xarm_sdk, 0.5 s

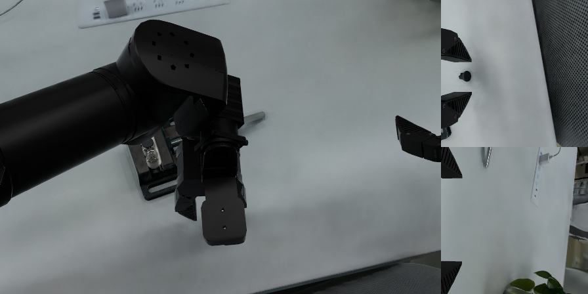R 485 -351 147, 79 21 -58, 26 -97 1, 108. L 431 -24 50, 1 0 -100, 16 99 0, 44. Camera 155 24 780, 46 -10 -88, -22 -98 0
right.set_servo_cartesian([485.2, -350.8, 146.8, 179.2, -54.5, 15.8])
right.set_gripper_position(850)
left.set_servo_cartesian([431.2, -23.5, 50.5, -179.9, 0.3, 170.6])
left.set_gripper_position(346)

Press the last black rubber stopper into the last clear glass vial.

left.set_servo_cartesian([430.3, -24.4, 20.0, -179.8, 0.0, 170.7])
left.set_gripper_position(219)
